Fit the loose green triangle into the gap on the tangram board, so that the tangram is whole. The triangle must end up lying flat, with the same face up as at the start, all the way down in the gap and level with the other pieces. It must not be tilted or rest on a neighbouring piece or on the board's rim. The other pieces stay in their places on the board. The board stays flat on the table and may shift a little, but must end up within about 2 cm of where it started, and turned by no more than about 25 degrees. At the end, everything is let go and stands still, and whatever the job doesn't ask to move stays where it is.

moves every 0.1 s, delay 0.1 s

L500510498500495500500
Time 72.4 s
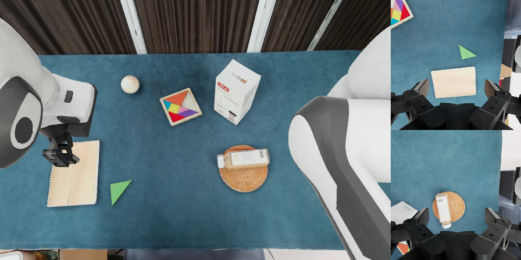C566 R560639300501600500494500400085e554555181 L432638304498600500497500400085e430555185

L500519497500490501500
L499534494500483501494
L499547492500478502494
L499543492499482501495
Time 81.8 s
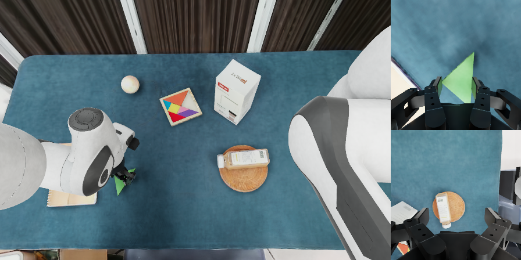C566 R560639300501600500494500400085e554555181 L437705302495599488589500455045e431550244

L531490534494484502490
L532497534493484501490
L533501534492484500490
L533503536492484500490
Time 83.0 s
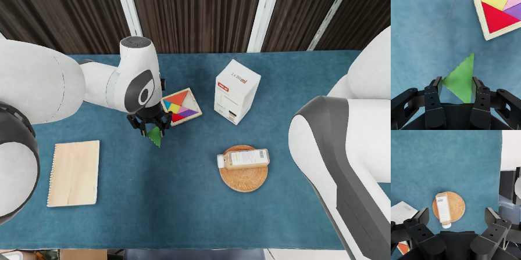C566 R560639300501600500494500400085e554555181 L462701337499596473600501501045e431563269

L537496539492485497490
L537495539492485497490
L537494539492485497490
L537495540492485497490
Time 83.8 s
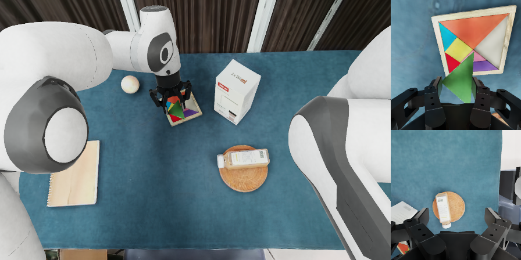C566 R560639300501600500494500400085e554555181 L478703359509593464596502529045e435580286

L522497518496493496490
L519496514496495497490
L517494510496496497490
L516493509497496497490
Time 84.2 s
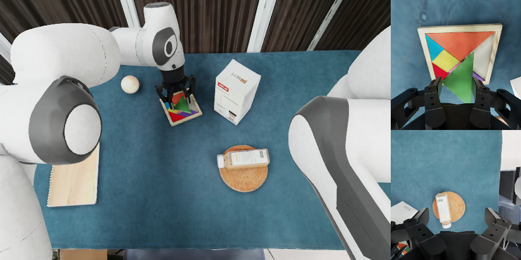C566 R560639300501600500494500400085e554555181 L482705364512592462594502535045e436587291

L516492508497497497490
L515492507497497497490
L515492507497497497490
L514491506498498497490
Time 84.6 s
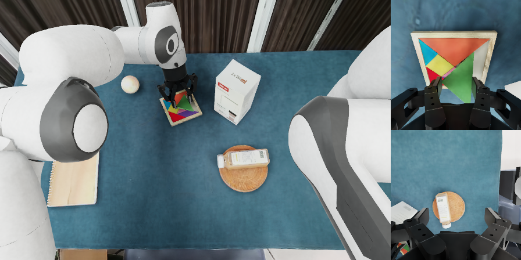C566 R560639300501600500494500400085e554555181 L484707367514591462592502538045e437591293

L513489504498499497490
L511488502498499497490
L510486500498499497490
L510486500498499497490
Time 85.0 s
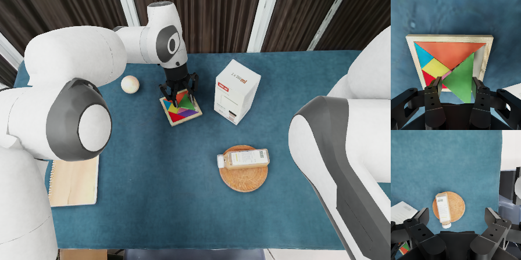C566 R560639300501600500494500400085e554555181 L485708368515591462592502539045e438593294

L509486499498500497490
L508487500
L505491500
L502495499
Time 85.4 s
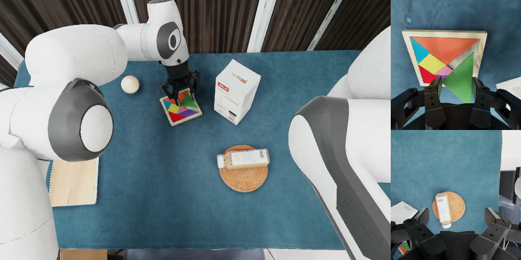C566 R560639300501600500494500400085e554555181 L487706368517590460591501541045e438593294

L499498498
L497499498
L497499498
L498499498
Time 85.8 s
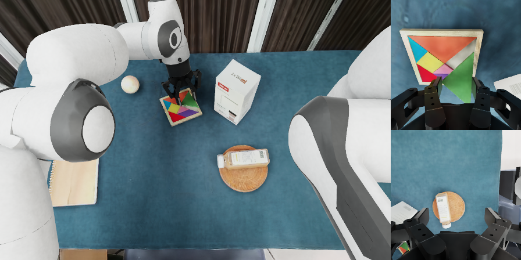C566 R560639300501600500494500400085e554555181 L488705368517590460592500540045e439593294

L499498498
L499498498
L499498498
L499499497
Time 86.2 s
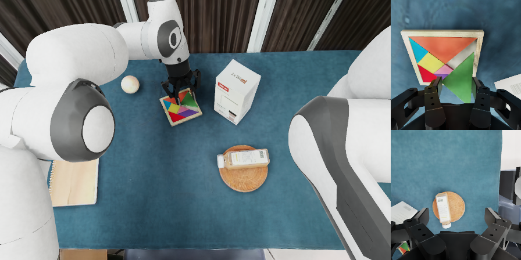C566 R560639300501600500494500400085e554555181 L487705368517590460592500539045e439593294

L499499497
L499500497
L499500498
L499501498
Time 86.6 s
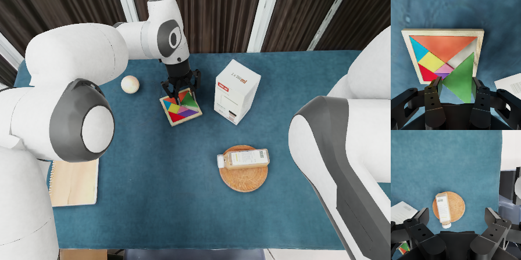C566 R560639300501600500494500400085e554555181 L487704368517590460592500539045e439592293

L500501499
L500501500
hold
L500500502
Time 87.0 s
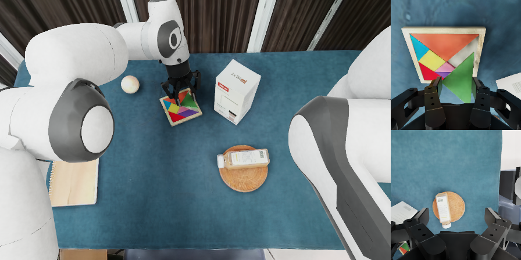C566 R560639300501600500494500400085e554555181 L487704367517590460592501539045e439592293

L500500502
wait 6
L501504500
L501506500
L500509501
L500510501
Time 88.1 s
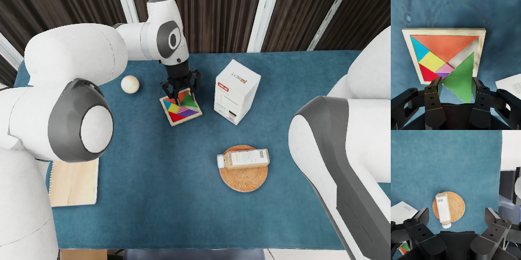C566 R560639300501600500494500400085e554555181 L487705368517590460592500540045e439592293

L500510502
L500511503
L500511504
L500512504
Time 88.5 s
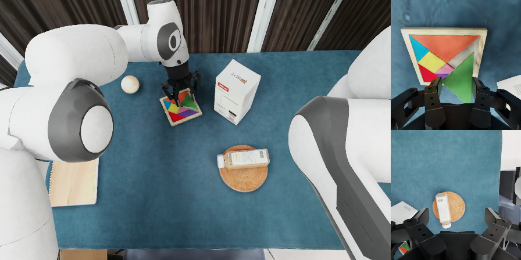C566 R560639300501600500494500400085e554555181 L487706367517590460592500540045e439592293

L500512505
L501512505
L501511507
L501510509
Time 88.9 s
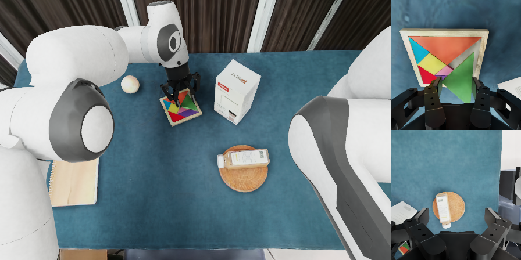C566 R560639300501600500494500400085e554555181 L487707367517590460592500540045e438592294

L501510510
L502510512
L502509514
L503509515
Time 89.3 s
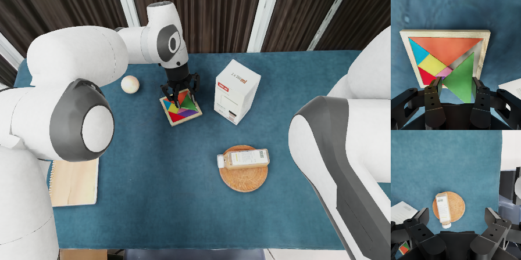C566 R560639300501600500494500400085e554555181 L487708367517590460592500540045e438593294

L503509516
L502510516
L502510515
L502510514
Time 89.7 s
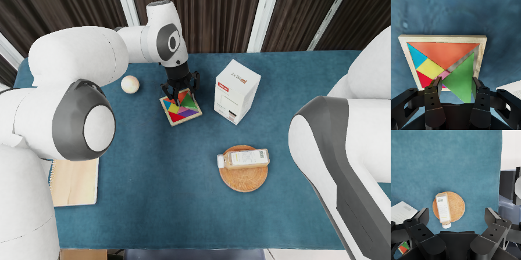C566 R560639300501600500494500400085e554555181 L487708369518590461592499540045e438594294

L502509513
L502508513
L502507511
L502507510
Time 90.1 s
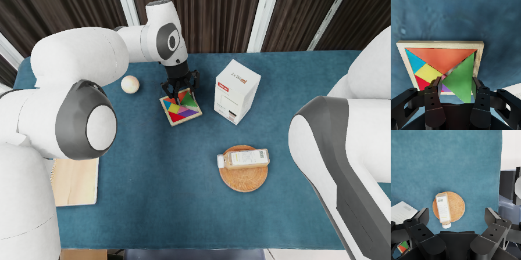C566 R560639300501600500494500400085e554555181 L487709371519590461591498541045e438596295

L502507508
L502507507
L501507506
L501506506
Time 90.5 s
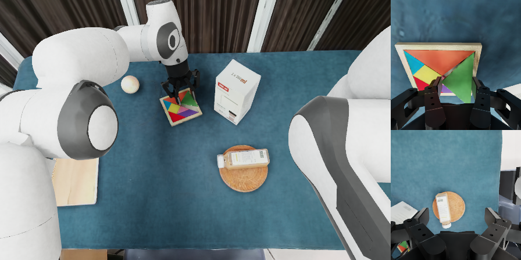C566 R560639300501600500494500400085e554555181 L487709371519590461591499540045e439597296

L501505508
L501505508
L501505508
L501505508
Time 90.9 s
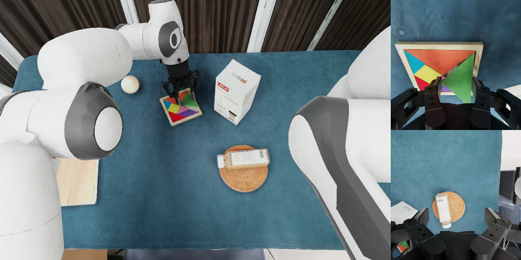C566 R560639300501600500494500400085e554555181 L487710371517589458592501539045e440599296

L501505508
L501504508503499500490
L500502508503499500490
L500502508503499500490
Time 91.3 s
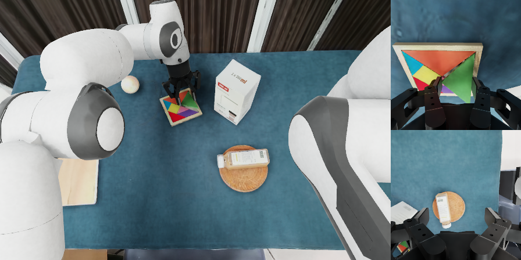C566 R560639300501600500494500400085e554555181 L487710371517589458592501539045e440600297

L500502508503499500490
L500502509503499500490
L500502510503499500490
L499501511
L499499510
L498498509
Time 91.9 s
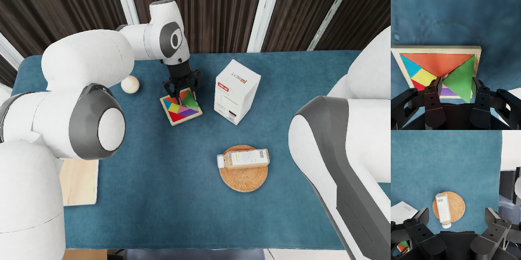C566 R560639300501600500494500400085e554555181 L488711373518589459592500540045e440601297

L498497508
L498497507
L498497505
L498497504
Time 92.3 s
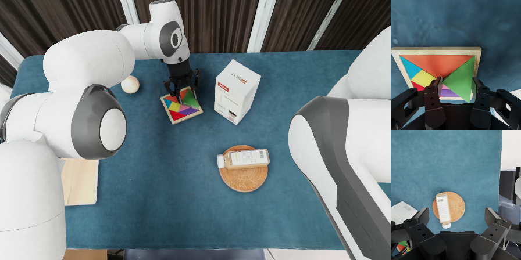C566 R560639300501600500494500400085e554555181 L488712374518590460592500540045e441602297

L497496503
L497496503
L497497503
L497497502
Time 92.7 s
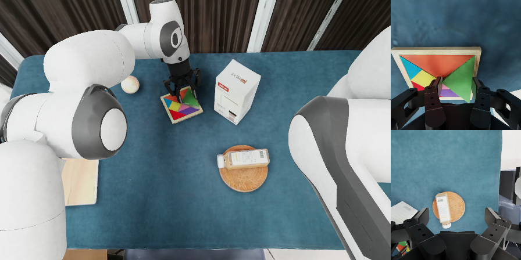C566 R560639300501600500494500400085e554555181 L488712375518590460592499540045e441603297

L498497501
L499497499
L500497499
L500497498
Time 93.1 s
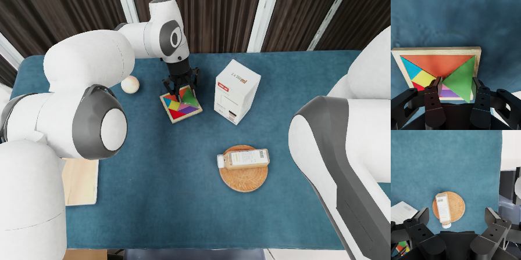C566 R560639300501600500494500400085e554555181 L487711375517590461592500540045e441603297

L500497498
L500497498
L500497498
L500497498
L500497498
L500497498
L500497498499500501519
L500497499500500500519
L501497499500500500519
L500498500500500500511
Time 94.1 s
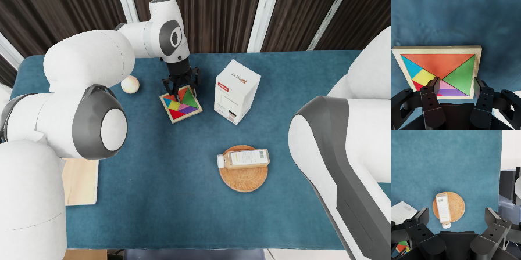C566 R560639300501600500494500400085e554555181 L487711375517590460592500540058e441603297

hold
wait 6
L500489499
L500478499
L500459499
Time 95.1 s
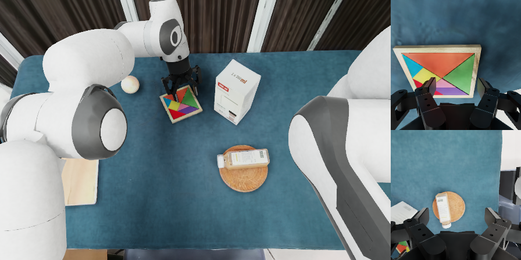C566 R560639300501600500494500400085e554555181 L487710375517590460592500540064e441602297

L501444499
L501440499
L502442498
L503462497
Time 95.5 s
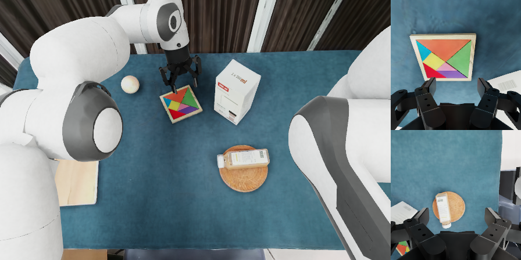C566 R560639300501600500494500400085e554555181 L486695376515591460592502539064e441596295

L504482496
L504498496499498497500
L505505495498498497500
L505506495498498497500
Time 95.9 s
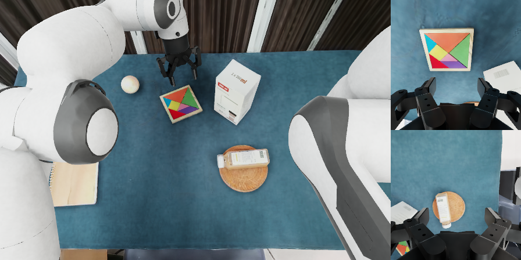C566 R560639300501600500494500400085e554555181 L486687376514591461592502539064e441591293

L505505497499498497500
L503504499499498497500
L501503501
L500502502
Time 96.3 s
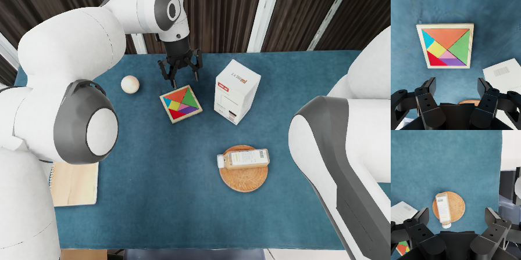C566 R560639300501600500494500400085e554555181 L487688374516590460592501540064e441591293

L499502503
L500501502
hold
hold
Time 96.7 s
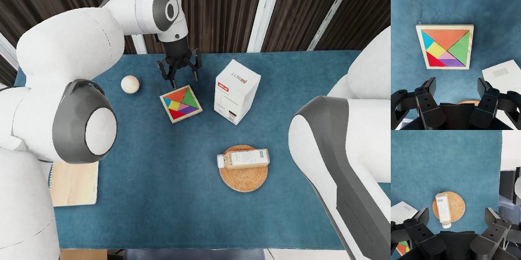C566 R560639300501600500494500400085e554555181 L487688375517590460591500541064e440591293

hold
hold
hold
hold
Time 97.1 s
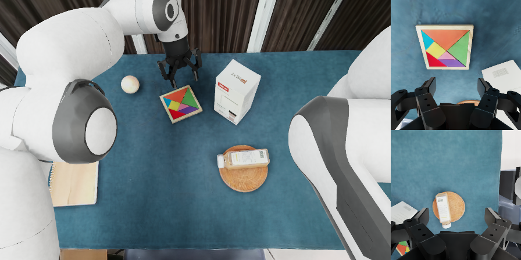C566 R560639300501600500494500400085e554555181 L487688375518590460591500541064e440591293

hold
hold
hold
hold
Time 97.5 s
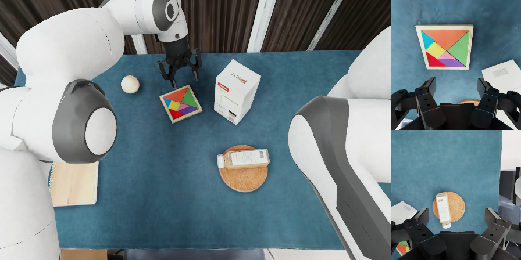C566 R560639300501600500494500400085e554555181 L487688375518590460591500541064e440591293

hold
hold
hold
hold
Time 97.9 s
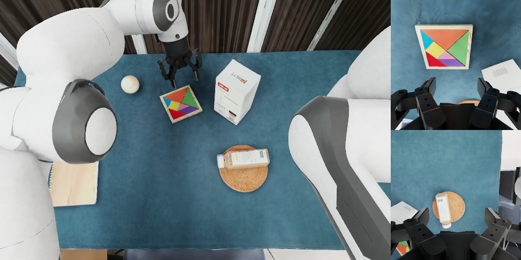C566 R560639300501600500494500400085e554555181 L487688375518590460591500540064e440591293

done
